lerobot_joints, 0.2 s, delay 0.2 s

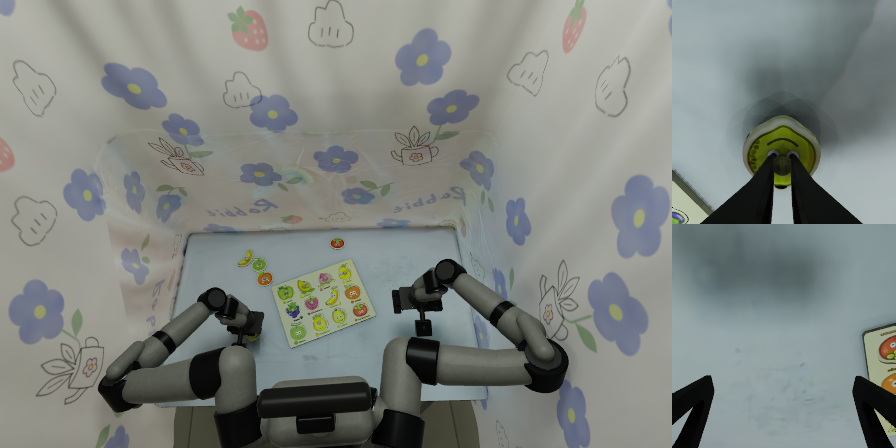R joints -1 104 -1 -139 -35 -53 -52, 304 -271 136, 1 0 -100, 1 100 0, 89. L joints -24 74 -44 -123 -67 -56 -49, 298 232 38, -1 -2 -100, 15 99 -2, 11. Camera -98 -44 1299, 52 -1 -85, -6 -100 -2
{"right_j1.pos": -1.1, "right_j2.pos": 103.9, "right_j3.pos": -0.8, "right_j4.pos": -138.8, "right_j5.pos": -35.3, "right_j6.pos": -52.7, "right_j7.pos": -52.0, "right_grip.pos": 99, "left_j1.pos": -24.1, "left_j2.pos": 74.3, "left_j3.pos": -44.2, "left_j4.pos": -122.6, "left_j5.pos": -67.4, "left_j6.pos": -56.2, "left_j7.pos": -49.4, "left_grip.pos": 12}

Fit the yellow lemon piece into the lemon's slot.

{"right_j1.pos": -1.1, "right_j2.pos": 103.9, "right_j3.pos": -0.8, "right_j4.pos": -138.8, "right_j5.pos": -35.3, "right_j6.pos": -52.7, "right_j7.pos": -52.0, "right_grip.pos": 99, "left_j1.pos": -29.4, "left_j2.pos": 63.2, "left_j3.pos": -50.3, "left_j4.pos": -124.2, "left_j5.pos": -51.0, "left_j6.pos": -40.6, "left_j7.pos": -71.9, "left_grip.pos": 0}
